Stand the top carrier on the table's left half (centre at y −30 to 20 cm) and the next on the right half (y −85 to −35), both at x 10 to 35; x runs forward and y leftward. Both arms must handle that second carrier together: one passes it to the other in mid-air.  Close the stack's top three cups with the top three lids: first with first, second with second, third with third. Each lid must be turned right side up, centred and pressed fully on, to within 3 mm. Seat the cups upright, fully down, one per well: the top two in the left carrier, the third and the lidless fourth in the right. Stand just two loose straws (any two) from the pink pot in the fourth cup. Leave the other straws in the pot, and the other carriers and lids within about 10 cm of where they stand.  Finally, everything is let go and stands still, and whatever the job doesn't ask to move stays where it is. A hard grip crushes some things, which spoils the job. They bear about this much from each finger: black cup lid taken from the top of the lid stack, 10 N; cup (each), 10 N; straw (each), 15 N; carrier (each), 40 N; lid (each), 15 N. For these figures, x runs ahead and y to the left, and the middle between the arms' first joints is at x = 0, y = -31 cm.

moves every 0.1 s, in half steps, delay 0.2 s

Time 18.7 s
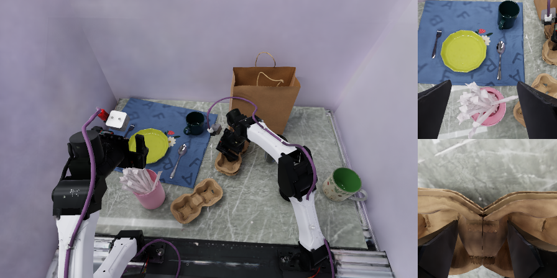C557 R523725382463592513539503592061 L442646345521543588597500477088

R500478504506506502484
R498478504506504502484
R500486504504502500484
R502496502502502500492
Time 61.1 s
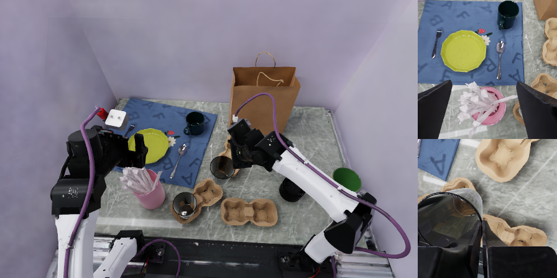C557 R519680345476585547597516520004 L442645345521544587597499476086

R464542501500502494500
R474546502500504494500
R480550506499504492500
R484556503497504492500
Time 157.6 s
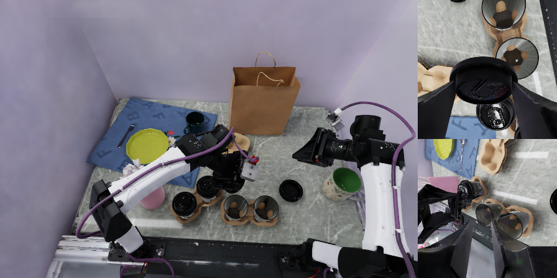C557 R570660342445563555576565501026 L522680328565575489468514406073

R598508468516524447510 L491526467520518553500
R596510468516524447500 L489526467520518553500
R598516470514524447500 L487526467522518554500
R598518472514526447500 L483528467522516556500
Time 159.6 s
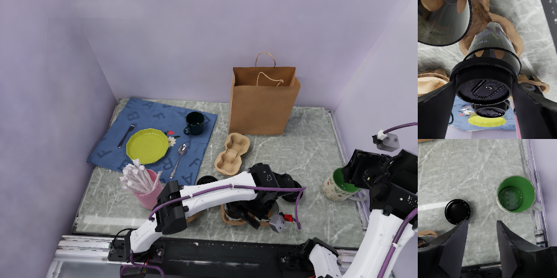C557 R609660330515560578598504479040 L528700315502600501438502422073

R512502503504504494500 L487486493501502508500
R512502501504504494500 L487486493500502506500
R510502501504504496500 L487490493500502506500
R508498501 L486494495
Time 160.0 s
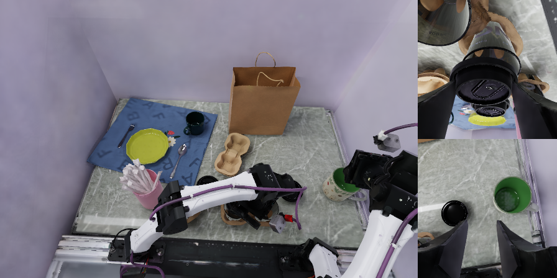C557 R610661330517560579598502478040 L528700315501600502438502422073

R506498502 L490494499
L496496500
L500496500
L504496502
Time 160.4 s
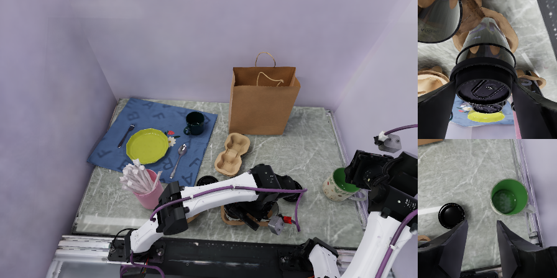C557 R611660330519558579597500477040 L526699314498600502437500422073

L504496502
L504496500
hold
hold
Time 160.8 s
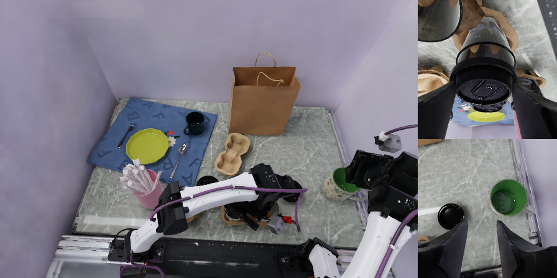C557 R611661330519558579597500477040 L526699314498600502437500422073

hold
L500512498
L500522496498500498500
L500524496
L500516496
L504502500500500494500
L504498498500500494500
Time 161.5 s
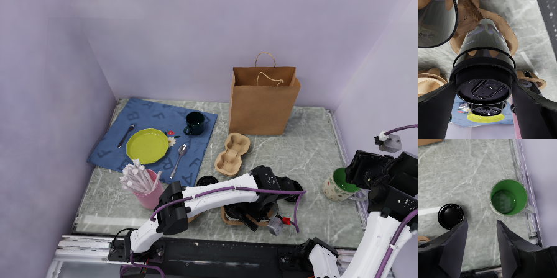C557 R611661330519558579597500477040 L526702314497600501437499422073

hold
L498496498
L498496496
L498496498
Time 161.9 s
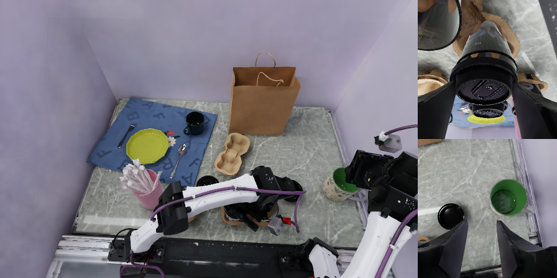C557 R611661330519558579597500477040 L527702314498600502437500422073

L500494498
L502500498
L504506500500500496500
L504512500
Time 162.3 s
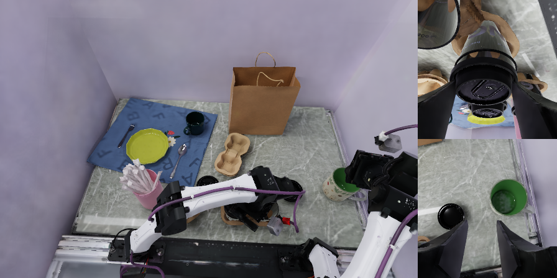C557 R611661330519558579597500477040 L526702314499600502437501422073

L504516500
L506514500
L504514500
L504512500
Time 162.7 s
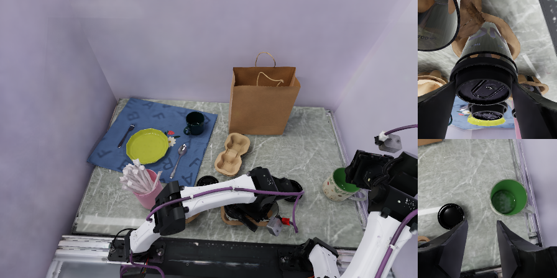C557 R611661330519558579597500477040 L526703314500600502437501422073

L502512498
L502514498
L498518498498500502500
L500516498
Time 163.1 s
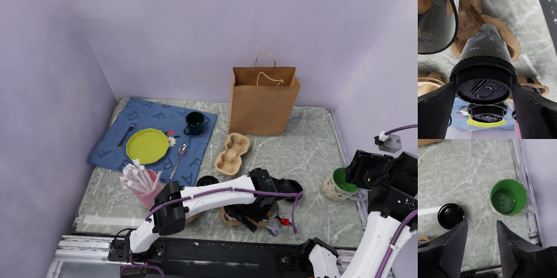C557 R611661330519558579597500477040 L526705314500600502437502422073

L500516498
L500516498
L500516498
L500516498
L500516498
L500514498
L500514498
L500514500
L500514500
L500512500
L498512500
L498510500
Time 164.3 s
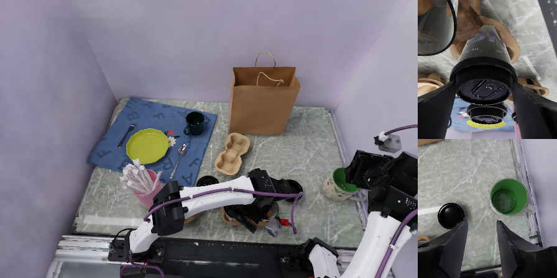C557 R611661330519558579597500477040 L526705313500600502437502422073

L500504500
hold
hold
L500502500500500500514
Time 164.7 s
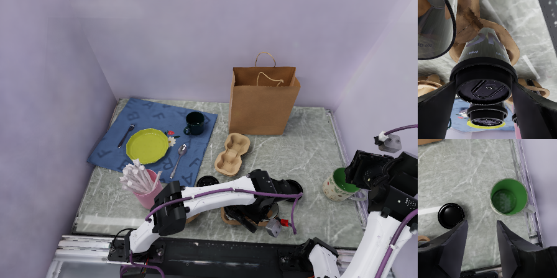C557 R611661330519558579597500477040 L526706313500600502437501422073

L500502500500500500514
L500502500500500502512
hold
hold
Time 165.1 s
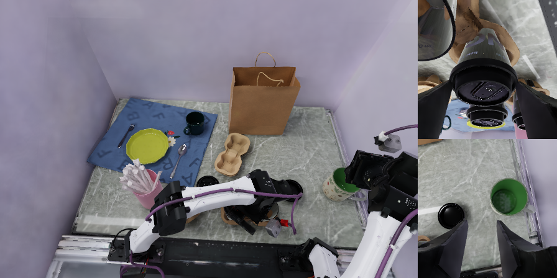C557 R611661330519558579597500477040 L526707313499600502437501422086

hold
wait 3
R470500502504494504500 L496482500
R442502505511486509500 L492466499500500502500
R418502504515480511500 L502448500502498494500
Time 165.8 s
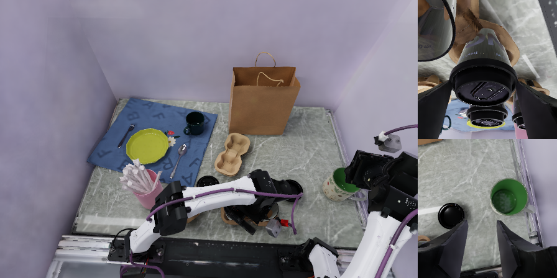C557 R611661330519558579597500477040 L526707313499600501437500422086

R406496505521478510500 L512430501503496484500
R408488509523478510500 L506408498504490472500
R413488515525478510500 L496396494503484462500
R419486516525482510500 L473382492500474454500
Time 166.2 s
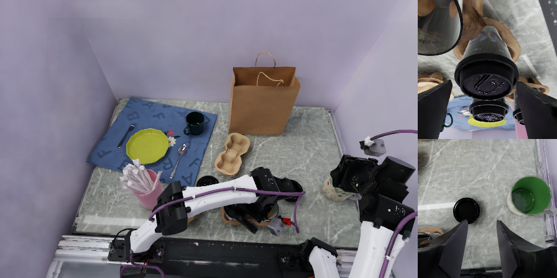C557 R599664329506556582599506488040 L528703314500600502437502422086

R421486518525484510500 L459368491498466448500
R421482518525484510500 L453370492496462444490
R421480520527486510500 L456384497494458446490
R422478522529486512500 L456398501492456448492
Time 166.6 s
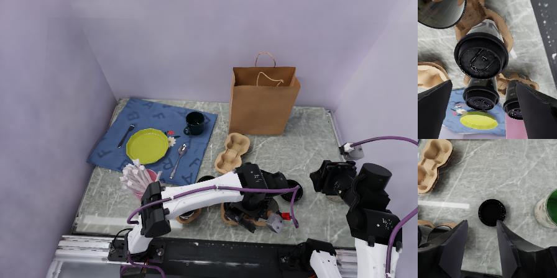C557 R581666329486549586599513508040 L523688311518598503448512416085

R422478522527486514500 L460404501492458448500
R454472522525496512500 L476426500493468458500
R452466522527496512484 L476424500495468458490
R441466521527492514484 L474420500495466456490
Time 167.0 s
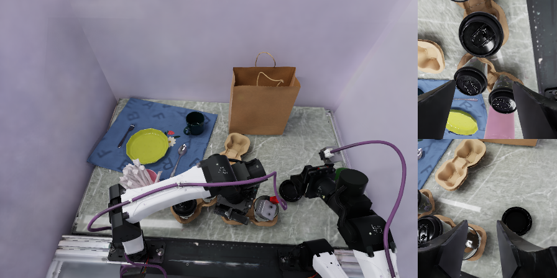C557 R568668329472543586596517523040 L516677311533594504465517408077

R447470518525492512488 L476434502495472464493
R439470517525488514500 L470420502495468458500
R437468519525490516500 L468412503494466454500
R447466516523492514500 L476430502495472460500
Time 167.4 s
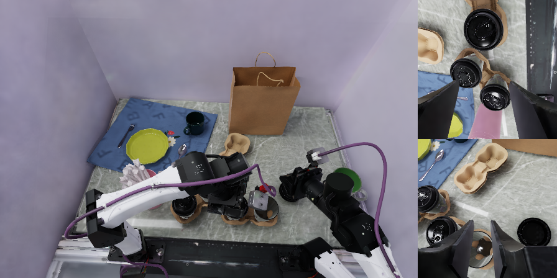C557 R558668330462537585592519533025 L512670310544589507479518404068

R435468513523488516500 L470420502497468456490
R433468517525488518500 L470416500496466454490
R445472518521492516500 L476432504497472460493
R435472515521488516500 L470422504497468456500
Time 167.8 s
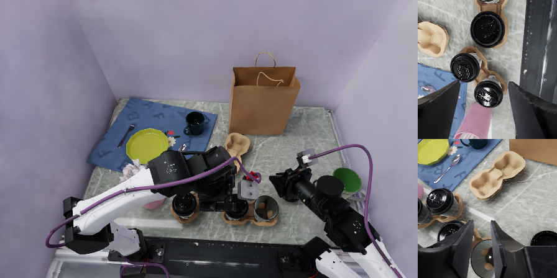C557 R549668330452530582588521543025 L507661310555582511495517402062

R429466518524488520500 L468416507496466454500
R413468513524484520500 L462406507496460450490
R402470510524480520500 L456396507496456446490
R405464512524482522500 L452390508498454444493
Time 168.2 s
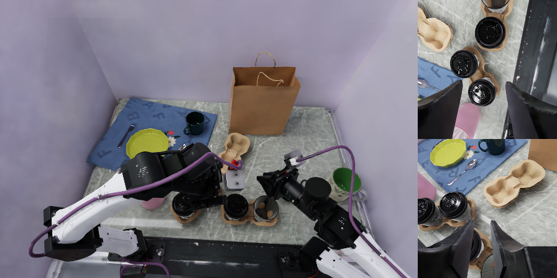C557 R536670330441524577580521555025 L501652309566573518513513402056

R407460513524484524500 L451388512499452442500
R407458511522486524500 L453380512503456442491
R406454507522486524500 L455374510505460439491
R404452508522486524500 L452372504511470441493
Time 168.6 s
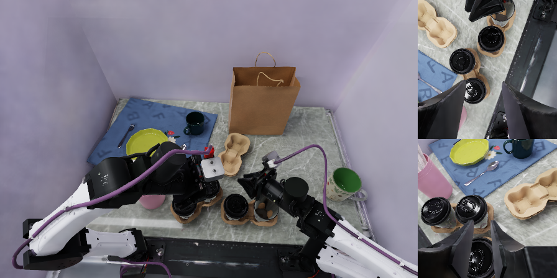C557 R521674331431521569572522566025 L494642308574561528532505405048

R406454507522488522500 L448376496518478442500
R406454507520488523500 L441380489522486444500
R404446506520488523500 L439378485524488444500
R402436508522488524500 L436376483524492444500
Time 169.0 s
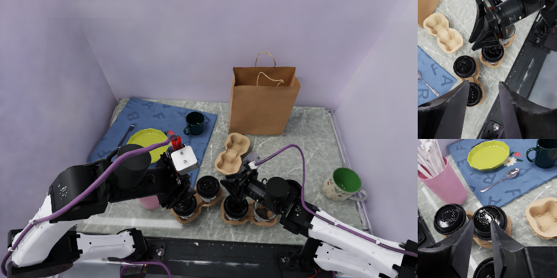C557 R509676331424517563565522572025 L488631307580548536541501409041

R396422506522488526500 L436374481526492444500
R394416506524488526500 L436376483524492444500
R396418504524486526500 L436380479524492444500
R396422504524486524500 L427376486522488442500
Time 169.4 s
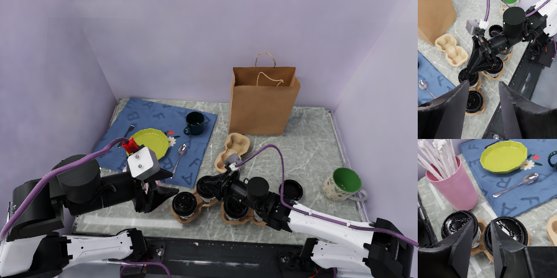C557 R495679331419515557559522578025 L479619302587529539541501409041

R398426504522486524500 L423374484524486442500
R396426502522488526500 L429372461528500444500
R396424500522488528500 L435374445532510445500
R412452499518490523500 L434382451530508447500
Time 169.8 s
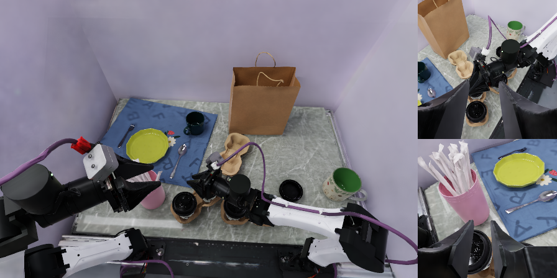C557 R480678332415509552553521582025 L469608303587510549549499413041

R425480496515492517500 L431386459528502448500
R445492494511496513500 L435398467524500454500
R461478495511498513500 L429394465524498452500
R474454496513498515500 L421390464524498450500
